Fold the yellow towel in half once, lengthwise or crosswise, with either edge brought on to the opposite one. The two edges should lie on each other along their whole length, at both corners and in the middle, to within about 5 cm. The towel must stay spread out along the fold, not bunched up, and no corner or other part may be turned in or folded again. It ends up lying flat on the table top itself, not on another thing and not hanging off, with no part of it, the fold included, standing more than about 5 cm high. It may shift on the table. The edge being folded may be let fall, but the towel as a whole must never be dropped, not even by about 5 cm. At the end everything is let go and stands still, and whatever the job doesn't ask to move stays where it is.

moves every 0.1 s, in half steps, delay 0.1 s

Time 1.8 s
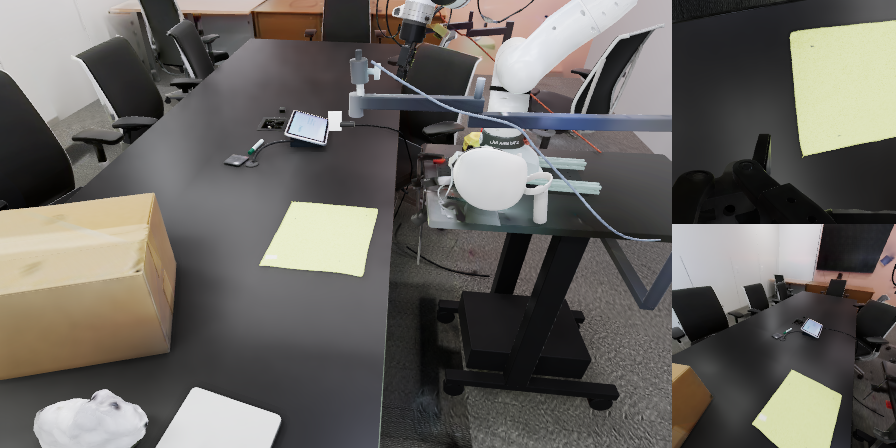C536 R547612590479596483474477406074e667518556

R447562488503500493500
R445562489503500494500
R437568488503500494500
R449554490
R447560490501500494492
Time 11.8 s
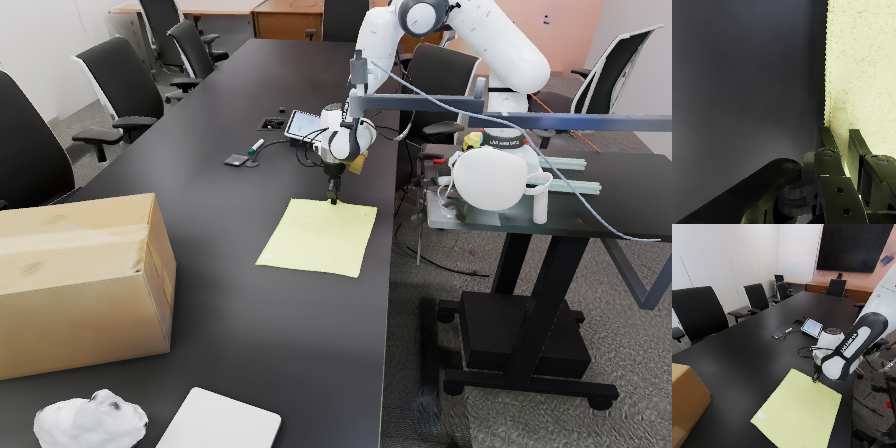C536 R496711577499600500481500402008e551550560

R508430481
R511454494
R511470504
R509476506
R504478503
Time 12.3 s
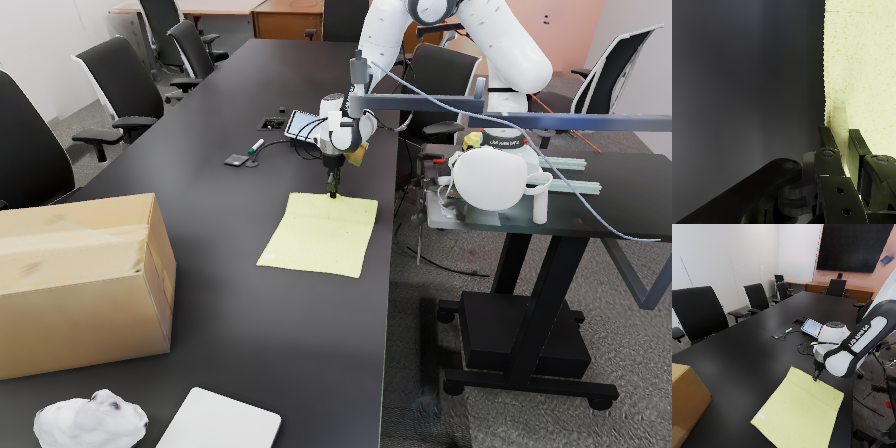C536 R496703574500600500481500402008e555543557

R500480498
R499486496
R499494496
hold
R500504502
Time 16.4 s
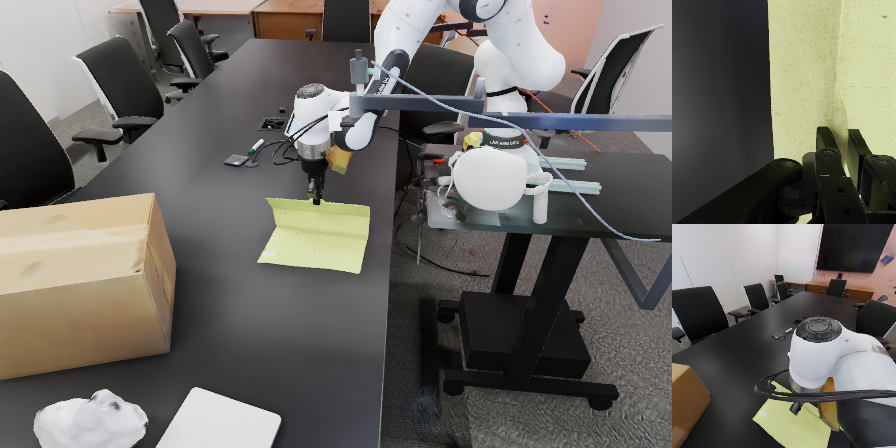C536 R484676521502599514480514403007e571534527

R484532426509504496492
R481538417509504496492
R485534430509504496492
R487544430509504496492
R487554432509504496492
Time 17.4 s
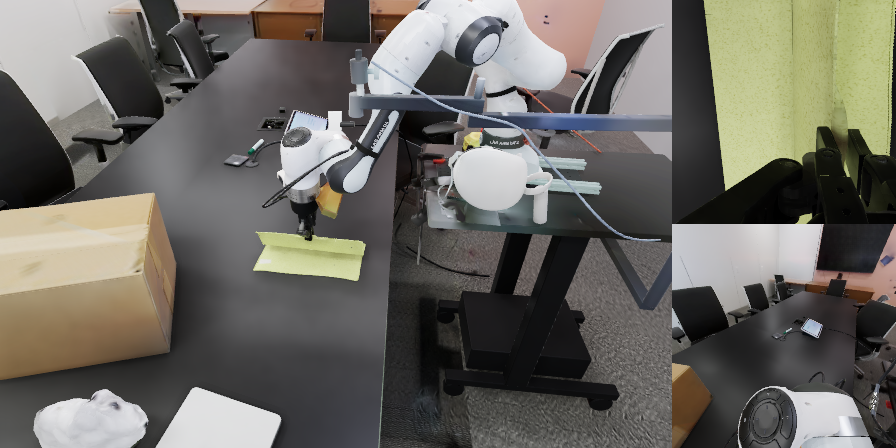C536 R479692498504598522480522405007e566554513

R492568460509504498492
R494564468509504498492
R496556477507504497492
R498550481507504497492
R499542484505504497492
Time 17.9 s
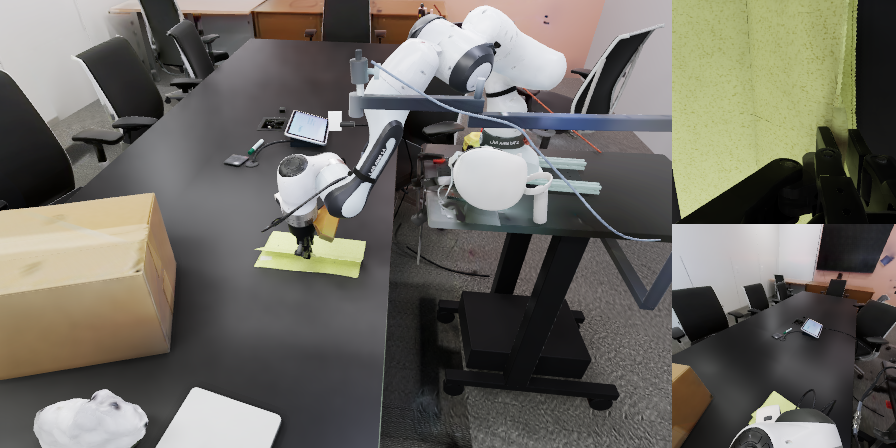C536 R478704494504597526480526406007e563567510

R501534486505504497492
R500528488505504497492
R502522488
R502520488
R502518490
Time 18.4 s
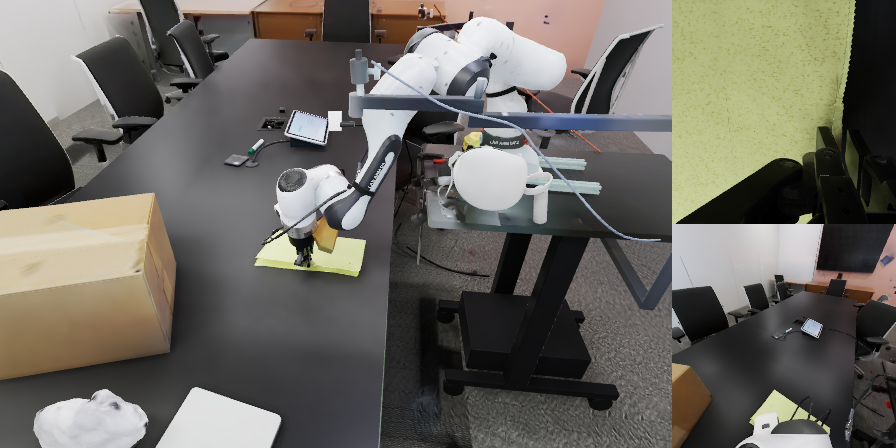C536 R477711493505596528480528406007e562574509

R502518490
R502512492
R503508493
R503502493
R506498491
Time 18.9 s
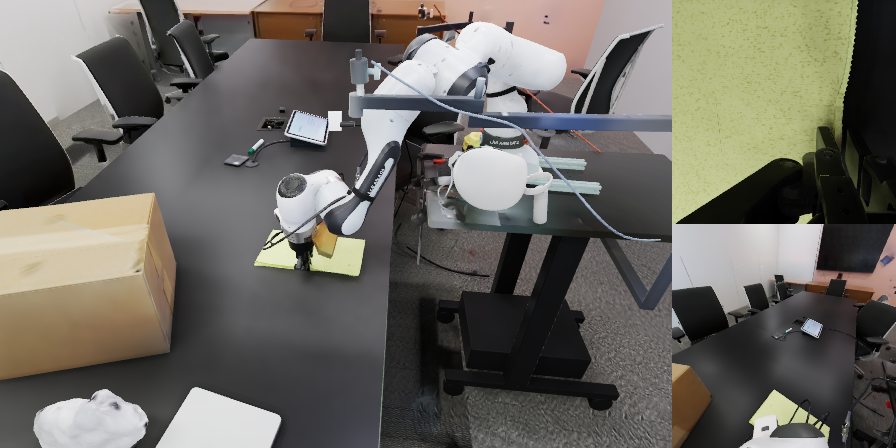C536 R477714492504596528480529406007e561577509

R506498491
R506498491
R505498493
R503500494
hold
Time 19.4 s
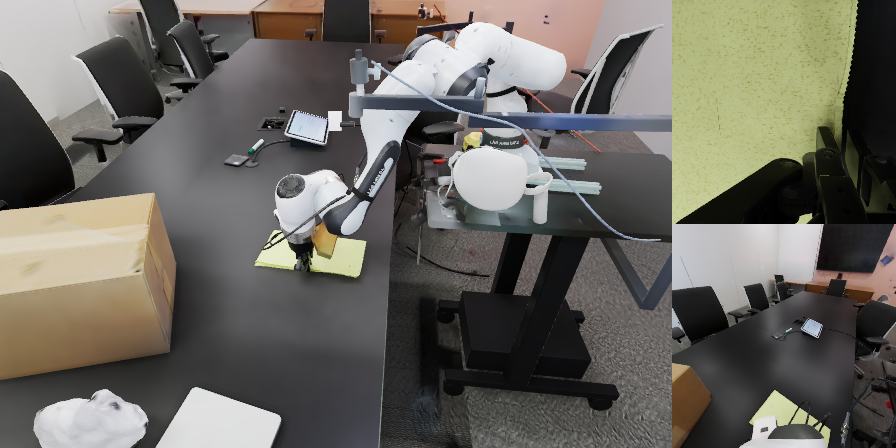C536 R477713492506596528479529407007e561577509

hold
hold
hold
hold
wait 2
R500498500502500500522
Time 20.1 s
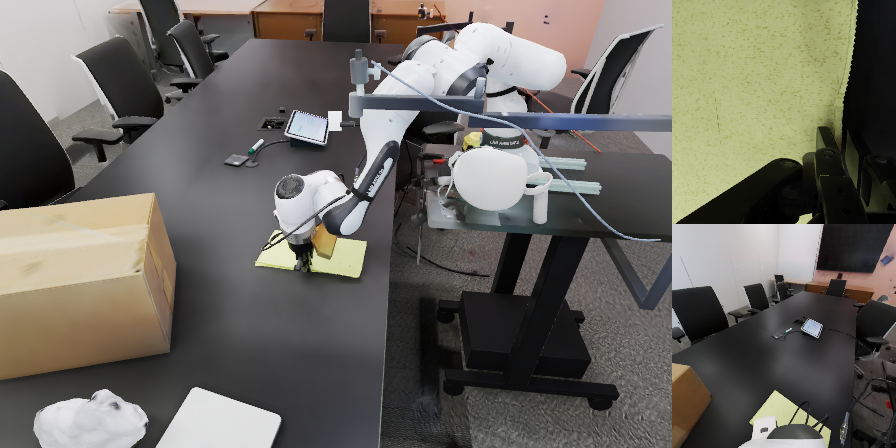C536 R477713491506596528478529407007e561577509

R500498500502500500522
R500500500500500500522
R500500500500500500513
R502500500500500500505
hold
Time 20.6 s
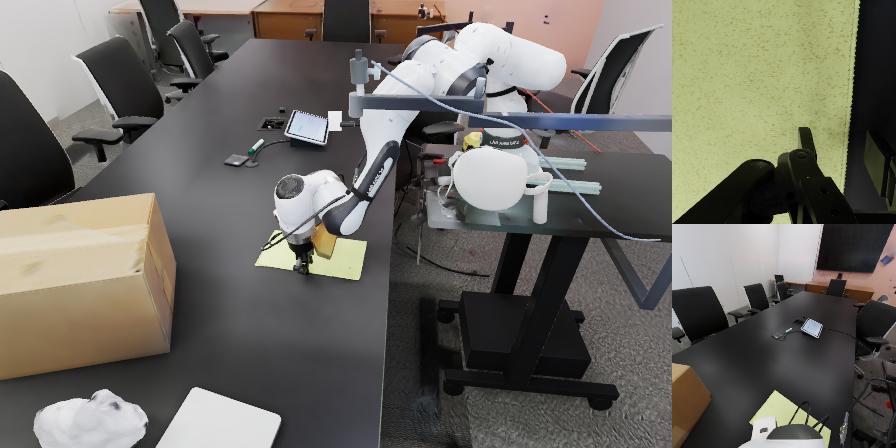C536 R477713491506596529478529407030e561577509

hold
hold
hold
hold
hold
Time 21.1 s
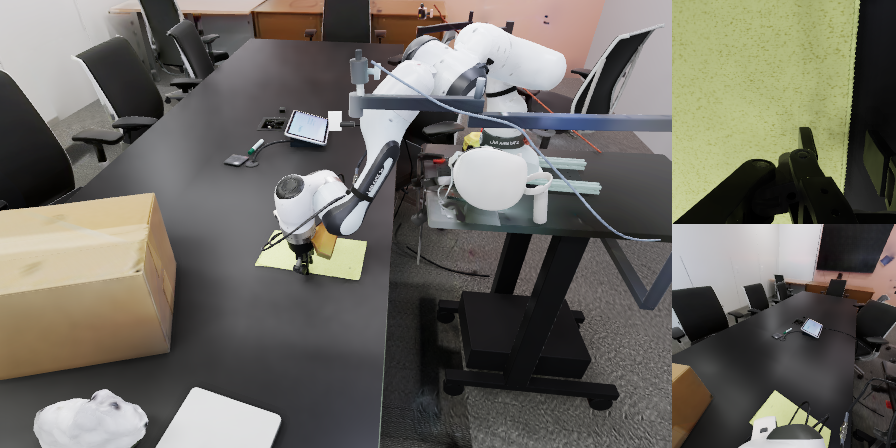C536 R477713491506596529478529407029e561577509

hold
R501474494500500500518
R500450490500500500518
R498408479500500500540
R499370475500500500538
R499346473502500500534
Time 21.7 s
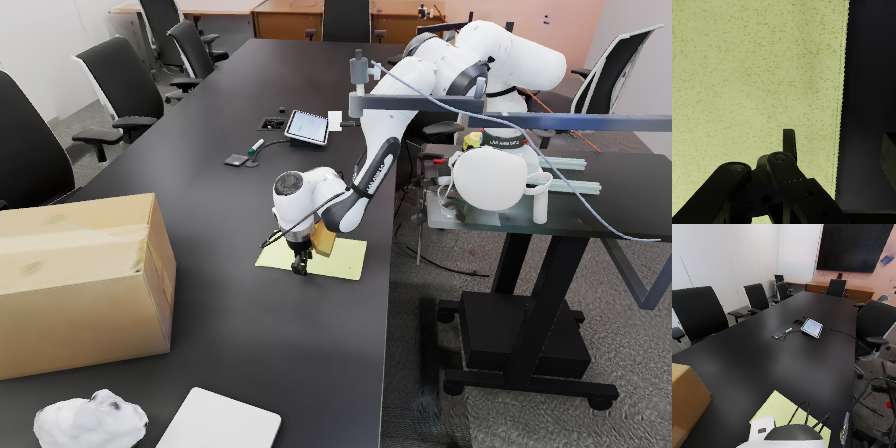C536 R476708489506596528478529407052e562575509

R505336476502500498526
R512380490502500498518
R516428501502500498510
R518470512
R517494518
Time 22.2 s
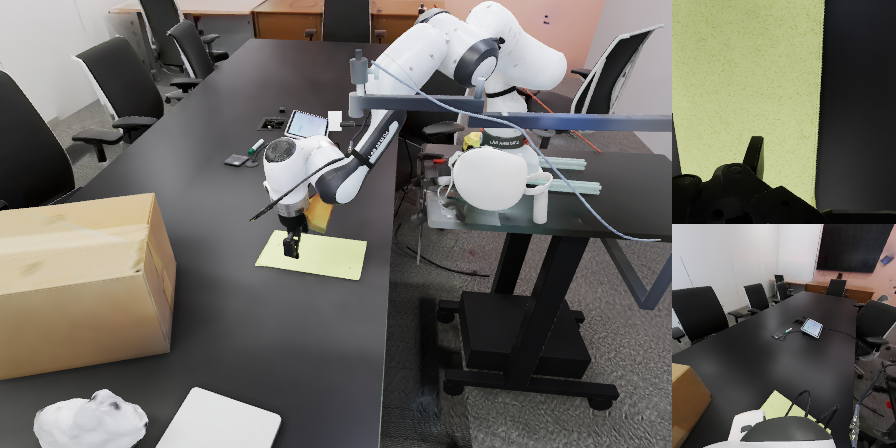C536 R474686483506596527479528406082e565563509

R515498517
R510494512
R507490507
R504488503
R500490498
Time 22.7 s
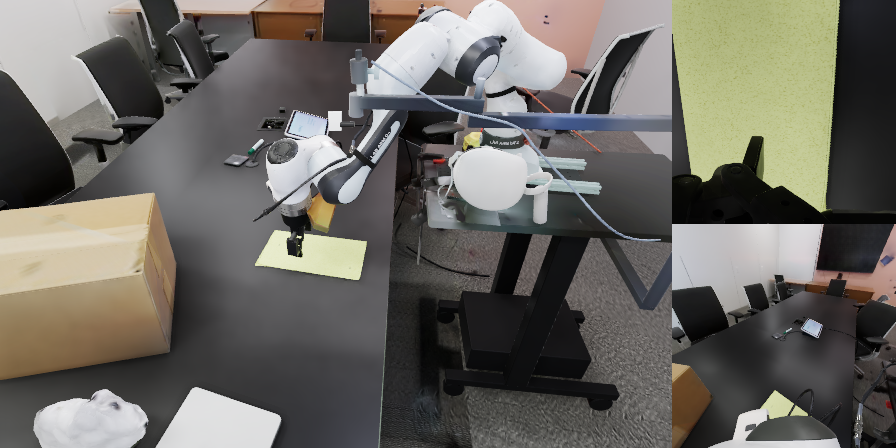C536 R476687485507595529479530407082e565562509

R498494498
hold
R498504502
R498506500
R498504500
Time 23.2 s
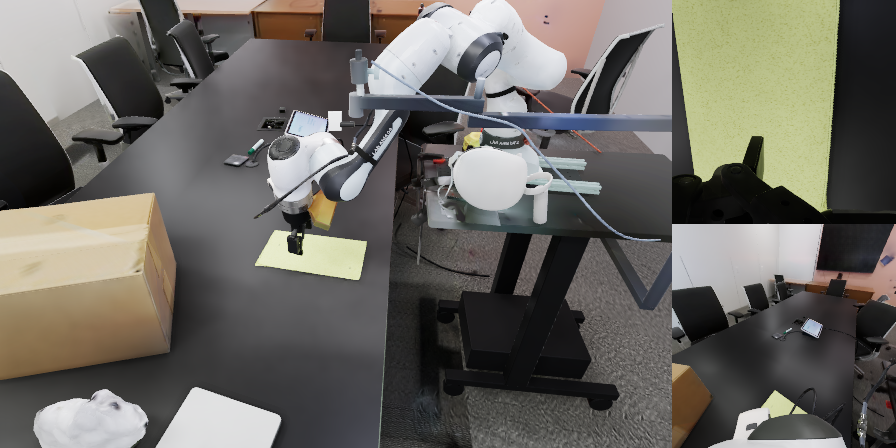C536 R477685485506596529479530407082e566560509

R496502499
R496502497
R496502497
R496502497
R496502497
R496502497
R496502497
R496502497
R496502497
R496502497
hold
R498504500
R500504500
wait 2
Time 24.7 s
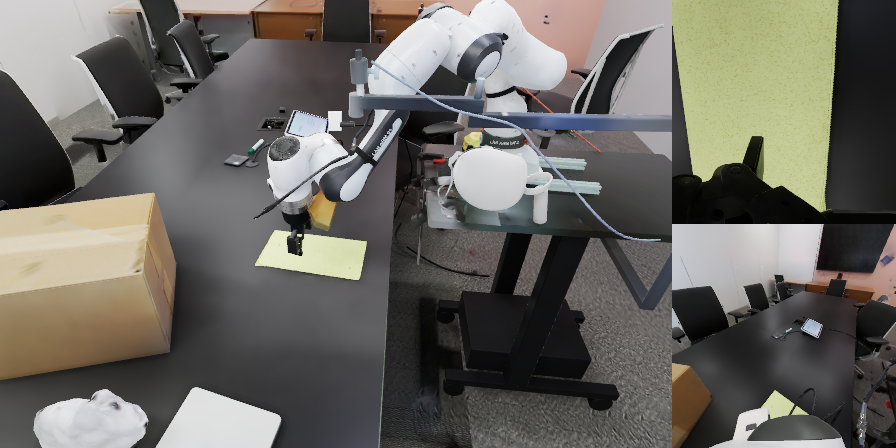C536 R476686485506596529479529407082e566560509

hold
hold
hold
hold
hold
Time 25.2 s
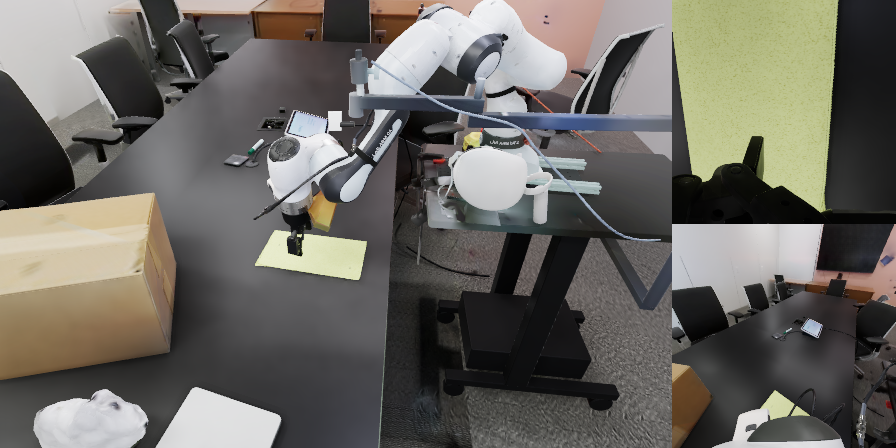C536 R476686485506596529479530407082e566560509

hold
hold
hold
hold
hold
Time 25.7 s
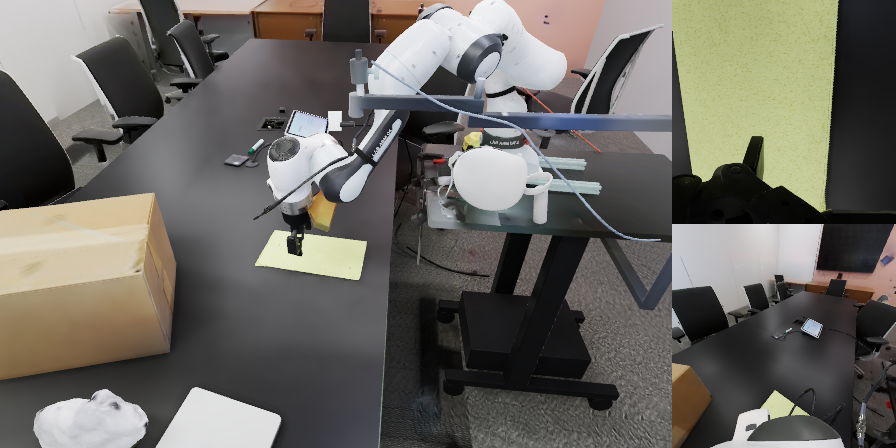C536 R476686485506596529479530407082e566560509

hold
hold
hold
hold
hold
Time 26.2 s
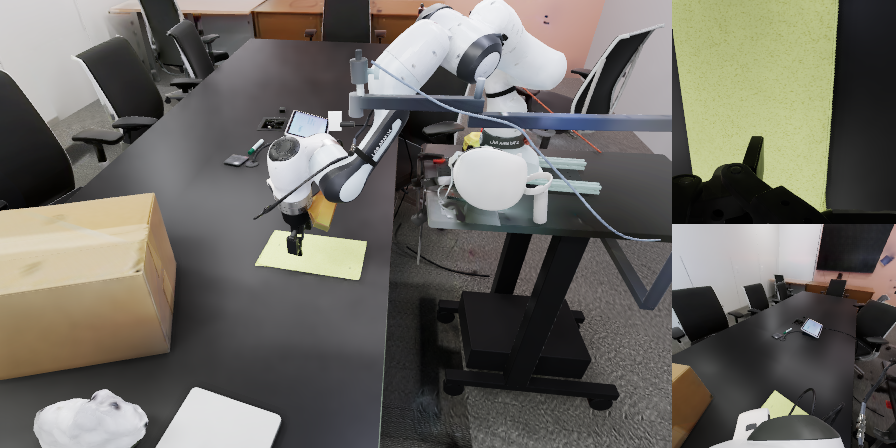C536 R476686485506596529479530407082e566560509

done
